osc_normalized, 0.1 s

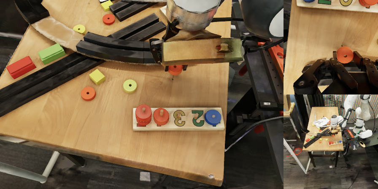R 439 58 54, 2 1 -100, 100 8 2, 37. Camera 519 388 544, 0 -46 -89, -100 -1 0

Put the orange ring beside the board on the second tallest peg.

[0.009, 0.025, 0.033, -0.003, 0.001, 0.111, 0.50]
